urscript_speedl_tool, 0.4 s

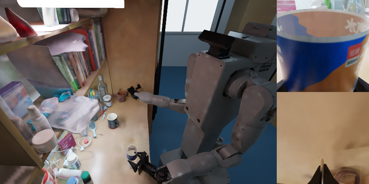R -91 808 1242, -35 23 91, 52 86 -2, 2. L -37 828 472, -80 8 59, 60 0 80, 63. Base. Camera 943, 0 56 83, 100 0 0

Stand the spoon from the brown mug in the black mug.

speedl(in_tool([0.007, -0.004, -0.004, -0.03, 0.00, 0.00]), a=5) # right
rq_move(255) # right
speedl(in_tool([0.000, 0.000, 0.000, 0.00, 0.00, 0.00]), a=5) # left
rq_move(193) # left
set_base([0.000, 0.000, 0.000])
